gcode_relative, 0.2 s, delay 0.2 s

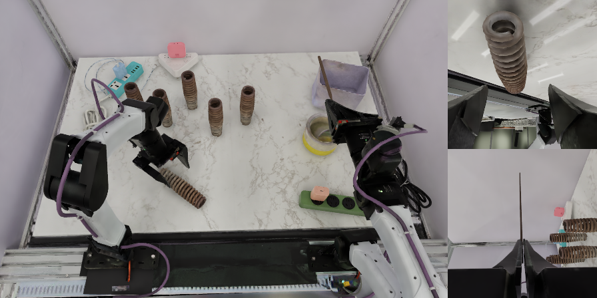R 304 -237 301, 100 9 -1, -1 0 -100, 3. L 223 170 72, -16 -20 -97, 78 -63 1, 75. Camera -184 15 936, 49 1 -87, 2 -100 -1

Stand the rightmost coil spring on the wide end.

T1 G91 G1 X0.0 Y0.0 Z0.0 A0.0 B0.0 C0.0 S0.0
T2 G91 G1 X-8.8 Y-6.1 Z-10.8 A-0.1 B-0.2 C0.6 S75.6
